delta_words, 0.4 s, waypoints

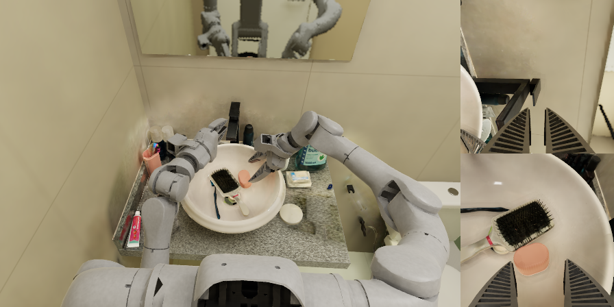R 87 866 745, -49 85 20, 2 -22 98, 75. L -19 655 762, 39 20 90, 8 -98 18, 21. Camera 981, 0 72 69, 100 0 0

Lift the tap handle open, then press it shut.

R right 5 up 48 near 58 tipnear 1 cw 13 tipleft 15 close 29 L right 1 up 1 near 1 tipaway 1 cw 1 open 1
